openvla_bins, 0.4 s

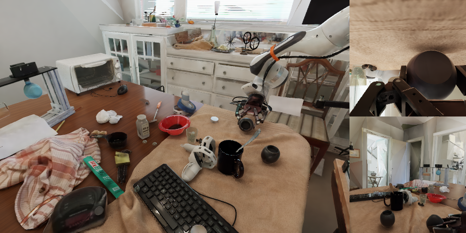R 334 40 853, -47 80 -39, 84 27 -46, 67. Camera 503, 0 -86 -51

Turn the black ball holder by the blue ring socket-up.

127 128 128 128 128 128 80
